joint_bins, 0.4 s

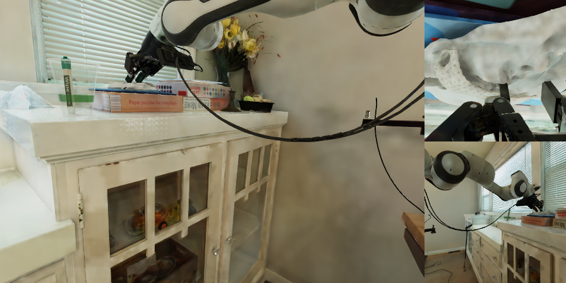R joints -2 53 -2 -52 -4 151 5, 949 -47 98, 70 -7 -71, 7 100 -2, 36. Camera 396 509 63, 42 -89 -20, -90 -44 6

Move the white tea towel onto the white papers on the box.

129 128 126 128 131 129 127 1
